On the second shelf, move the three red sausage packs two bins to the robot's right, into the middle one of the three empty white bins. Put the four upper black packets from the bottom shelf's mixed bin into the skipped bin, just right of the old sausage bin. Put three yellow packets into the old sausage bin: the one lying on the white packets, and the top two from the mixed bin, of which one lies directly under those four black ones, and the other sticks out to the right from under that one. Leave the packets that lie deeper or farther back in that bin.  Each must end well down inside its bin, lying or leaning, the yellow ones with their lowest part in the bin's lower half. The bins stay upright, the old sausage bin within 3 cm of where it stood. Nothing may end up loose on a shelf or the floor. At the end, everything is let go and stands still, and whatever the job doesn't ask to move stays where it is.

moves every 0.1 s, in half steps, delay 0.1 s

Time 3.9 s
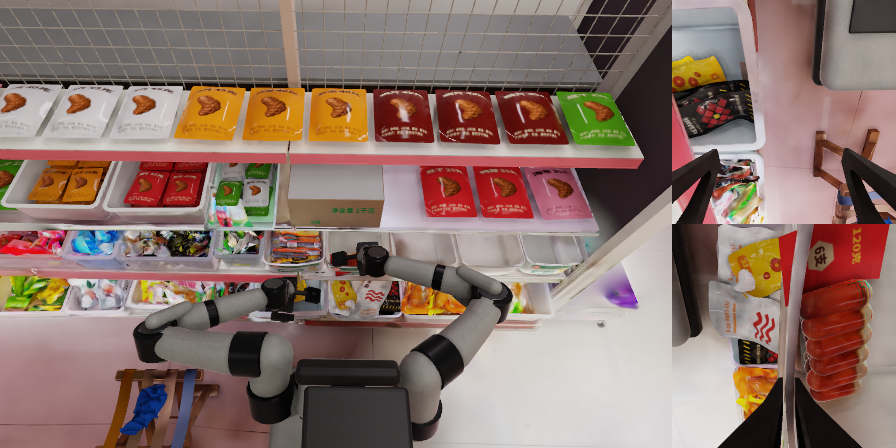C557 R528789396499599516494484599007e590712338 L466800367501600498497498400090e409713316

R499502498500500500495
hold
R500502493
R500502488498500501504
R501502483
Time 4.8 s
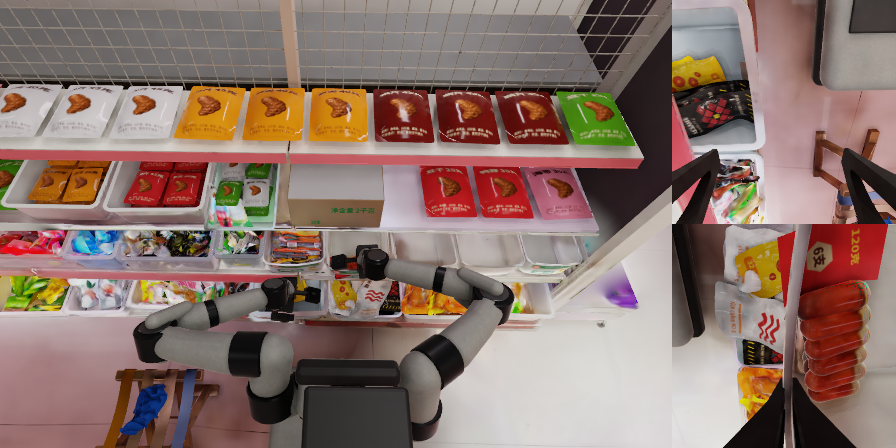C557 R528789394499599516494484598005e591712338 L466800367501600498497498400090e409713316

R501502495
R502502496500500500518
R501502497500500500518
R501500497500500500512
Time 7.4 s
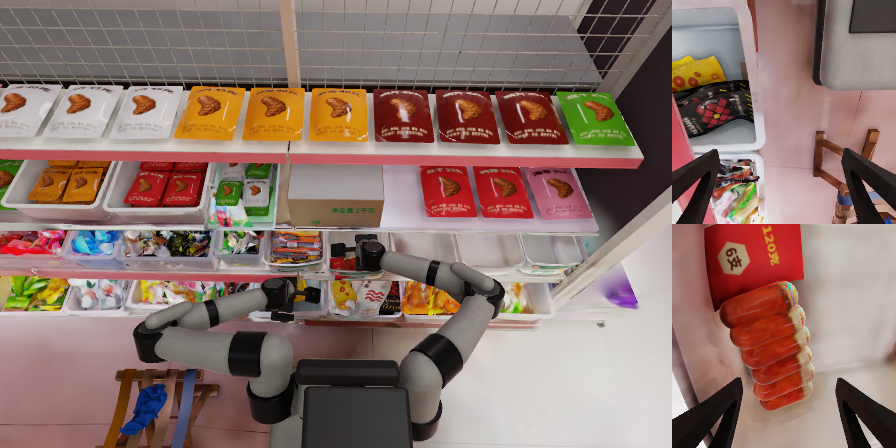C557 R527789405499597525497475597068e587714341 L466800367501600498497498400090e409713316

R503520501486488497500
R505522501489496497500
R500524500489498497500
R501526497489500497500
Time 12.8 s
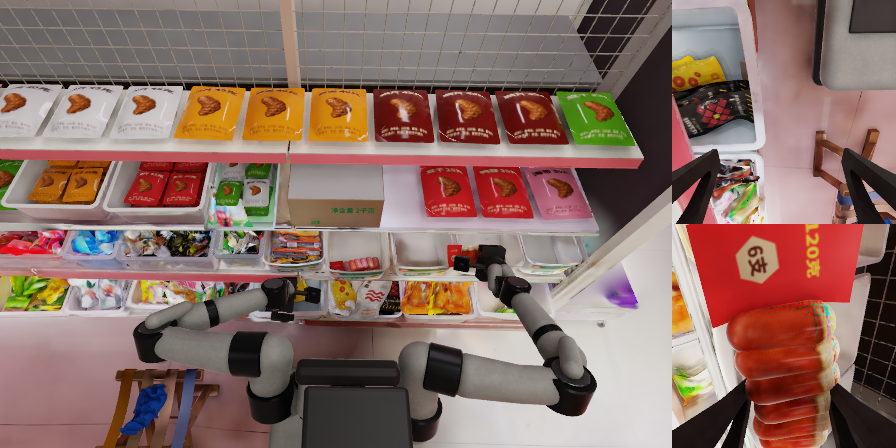C557 R616772400501570571504429570053e609694290 L466800367501600498497498400090e409713316

R498496504
R499498503
hold
hold
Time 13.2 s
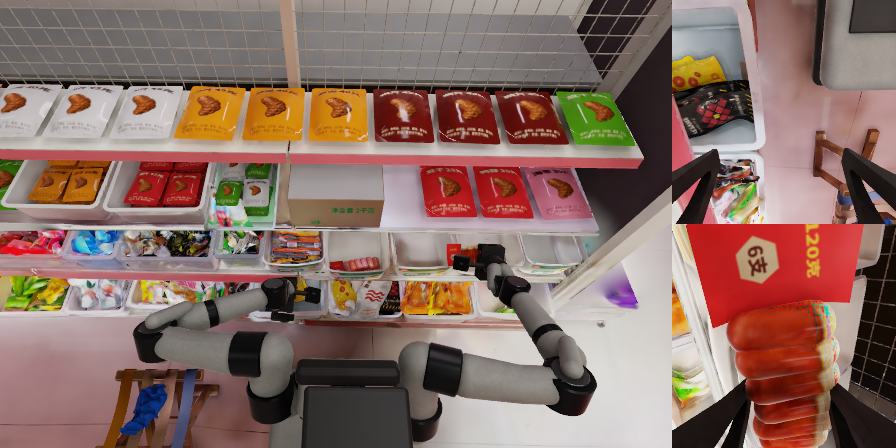C557 R615771401501570572503428570053e609694290 L466800367501600498497498400090e409713316

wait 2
R519502505503500498500
R539504511508500498500
R566520521510502497500
R579532527507504496500
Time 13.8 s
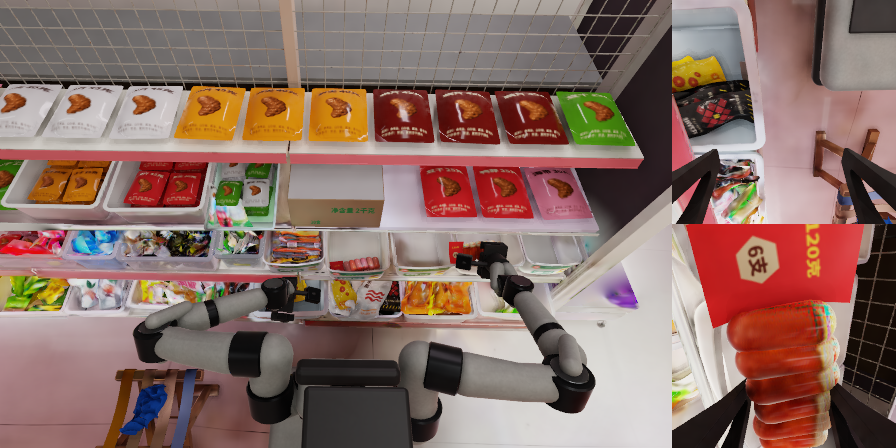C557 R619771404501566575502425566053e610696293 L466800367501600498497498400090e409713316

R567548537
R551556542497500499500
R529554541488498500500
R519552535482500501500
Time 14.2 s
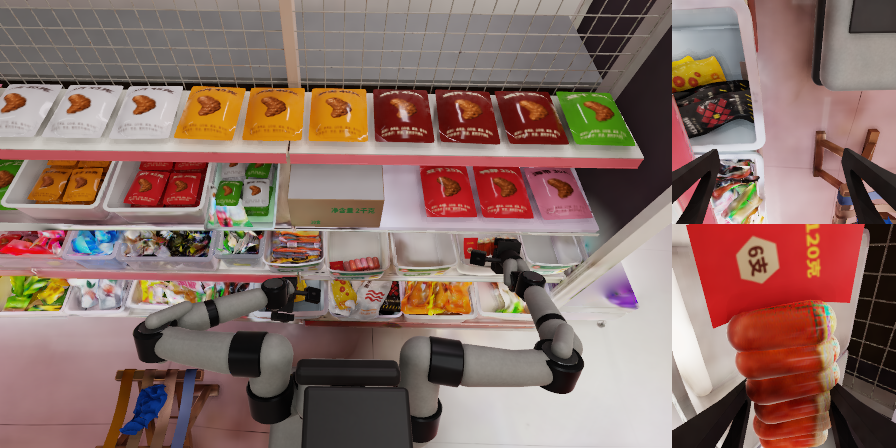C557 R632779411503565576501424565053e611703302 L466800367501600498497498400090e409713316

R511542538479500503500
R509534539478500502500
R505540539483498503500
R498544543489496504500
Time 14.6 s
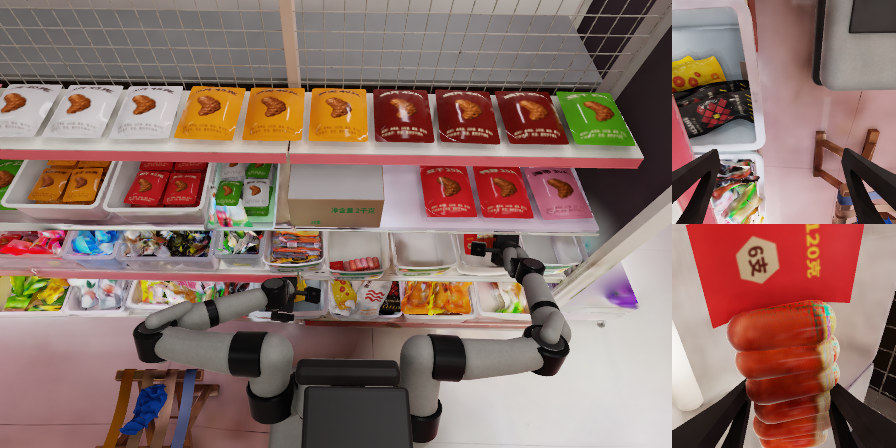C557 R635785420502573568501432573053e611711312 L466800367501600498497498400090e409713316

R497556537490498503500
R494556536491498505500
R495548534493498504500
R496544528492500502500
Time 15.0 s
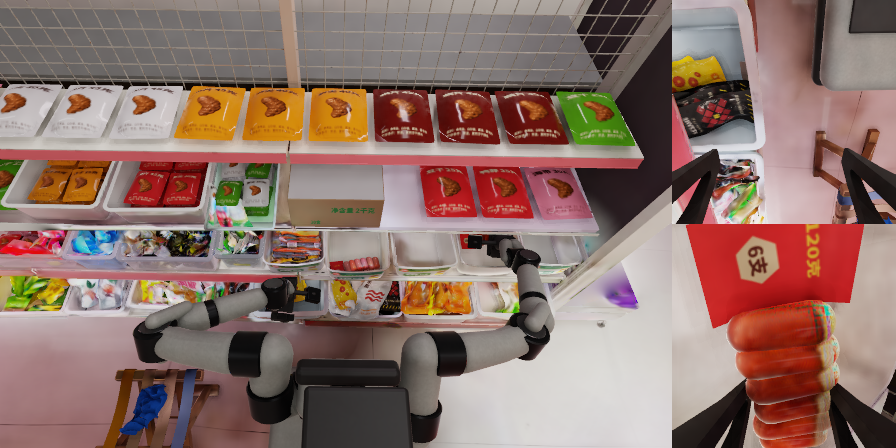C557 R635793429499576565501435576053e608720322 L466800367501600498497498400090e409713316

R497542525491500501500
R498540524490502499500
R496540521490502499500
R494536518492502498500
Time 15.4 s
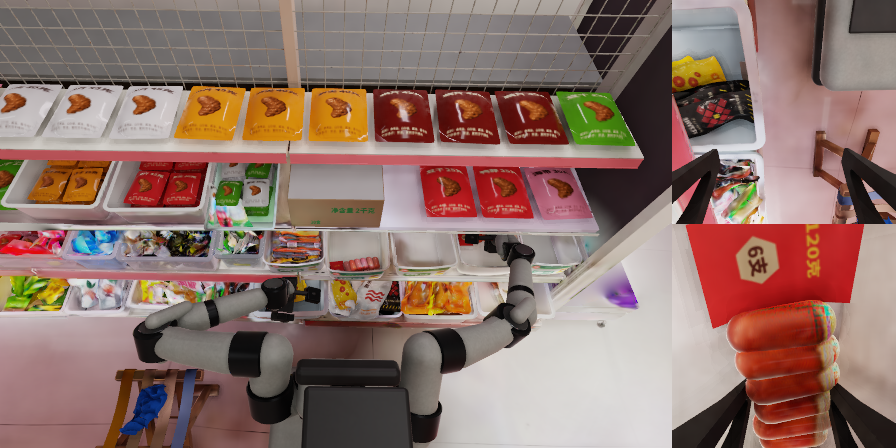C557 R636799435500578562501438578053e603728330 L466800367501600498497498400090e409713316

R495524508495502499514
R495514499496500500510
R501508495496502500505
R506506494
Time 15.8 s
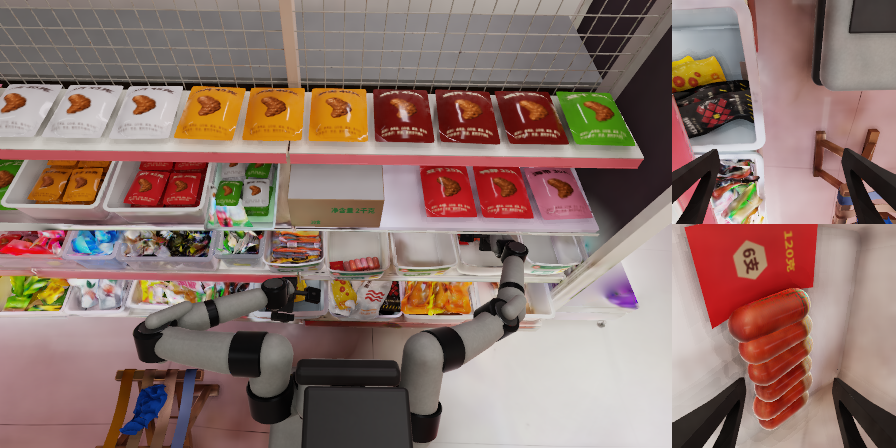C557 R634802438500579561501439579063e600731334 L466800367501600498497498400090e409713316

R505508492
R507506491
R504504495
R502504496
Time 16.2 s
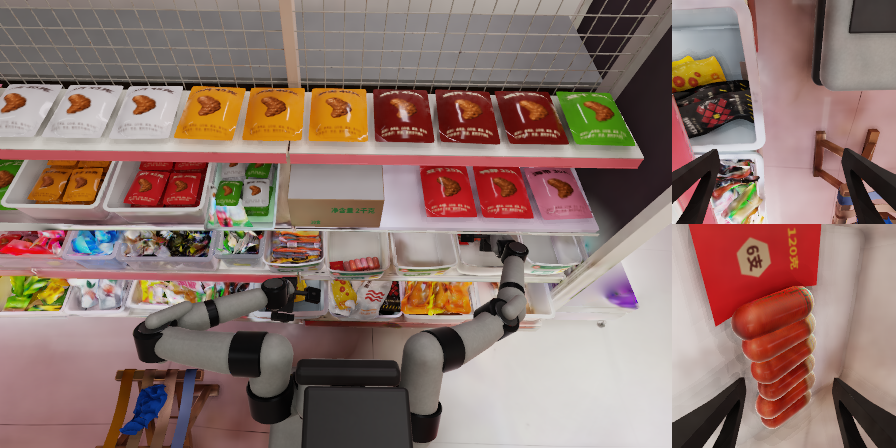C557 R634802438500580560501440580063e600731334 L466800367501600498497498400090e409713316

hold
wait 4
R502486485503498501500
R503470470505496501500
R510444459512498500500
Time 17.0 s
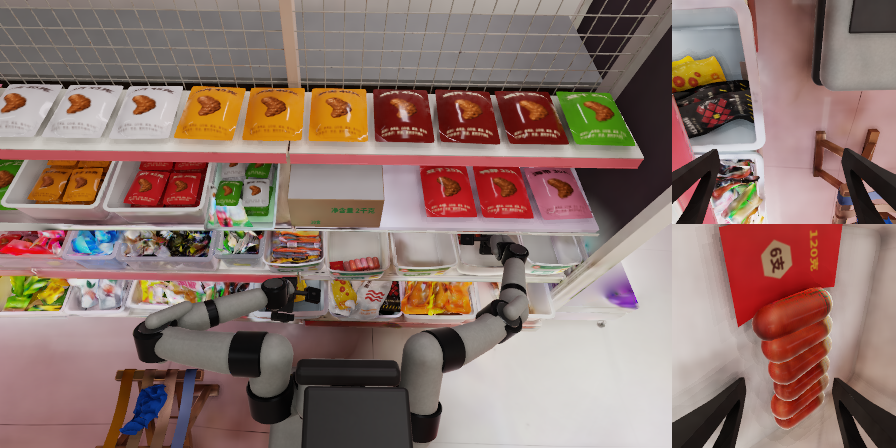C557 R634803434499581558501442581063e602729331 L466800367501600498497498400090e409713316

R510426454513500499500
R505428455512502497494
R503436458510504497494
R494446459512502497491
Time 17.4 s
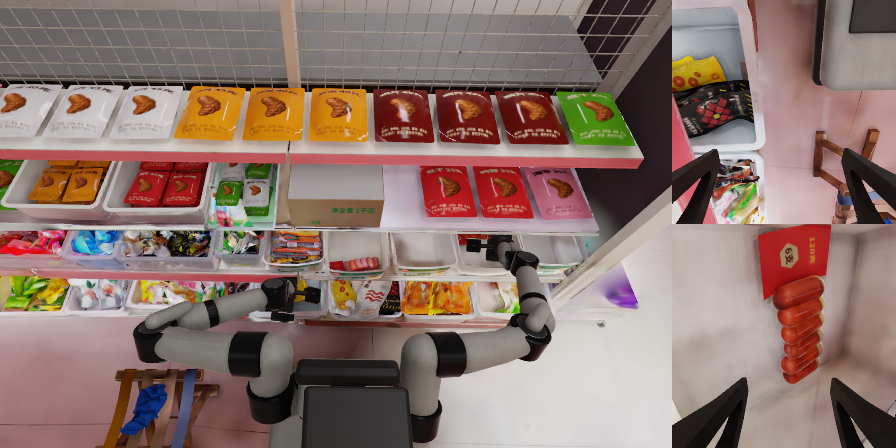C557 R635793424500578563501437578059e609717319 L466800367501600498497498400090e409713316

R488450461515502498493
R485458460520502498494
R483458464524500497500
R469454465524500497500
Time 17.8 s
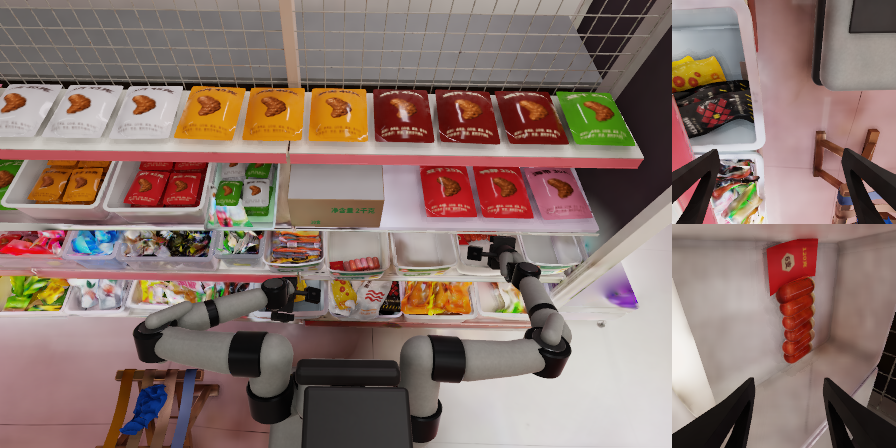C557 R632786415502571570501430571049e611707308 L466800367501600498497498400090e409713316

R459446464522502498500
R427438467519500500500
R406436468517500501500
R379446477511498503500
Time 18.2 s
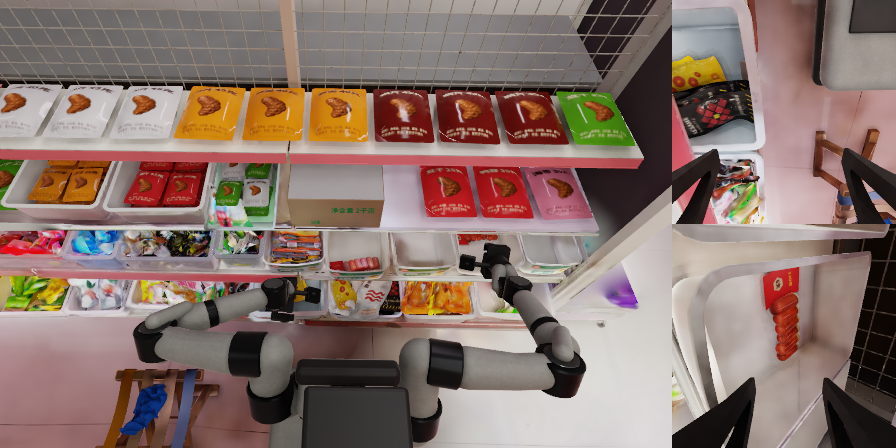C557 R621778406504562578502422562049e611700298 L466800367501600498497498400090e409713316

R370458482504498502500
R361470490497496502500
R359480494492496502500
R359486499492496502500
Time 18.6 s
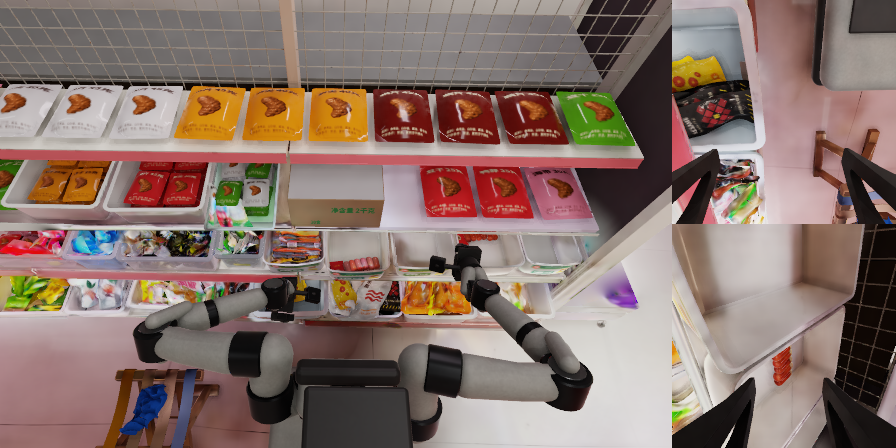C557 R597771402504562578502422562049e609696293 L466800367501600498497498400090e409713316

R347492501490492503500
R348498503489490502500
R348498503488490500500
R346504504487490501500
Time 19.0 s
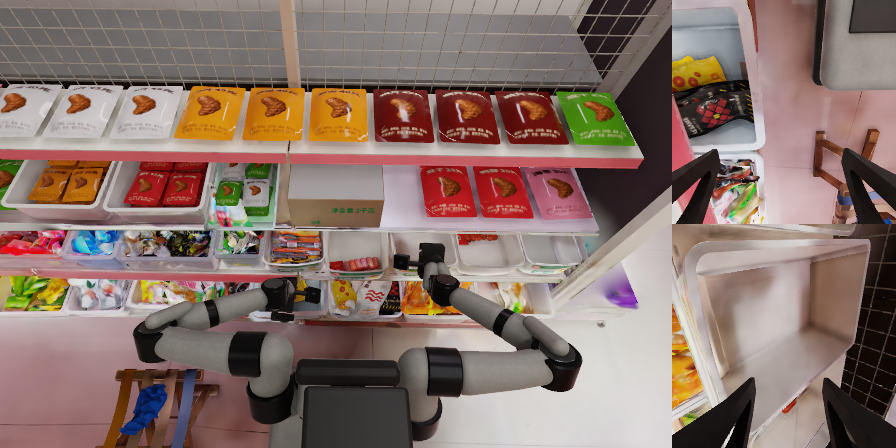C557 R570771402503569573501427569049e608699303 L466800367501600498497498400090e409713316

R344508505485488502500
R354518509480490502500
R365528512475492501500e436526611
R394538515471496501500e433520594
